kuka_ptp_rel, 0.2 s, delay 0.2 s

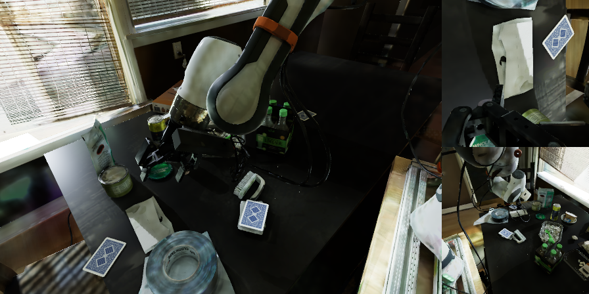R joints -28 38 45 -130 -14 179 44, 569 265 149, 25 46 -85, 32 79 52, 88. Camera 193 488 554, 50 -62 -61, -80 -60 -5

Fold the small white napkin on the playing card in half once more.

PTP_REL {A1 -0.10, A2 0.19, A3 0.03, A4 0.12, A5 -0.13, A6 -0.19, A7 -0.24}
GRIP(88.2)
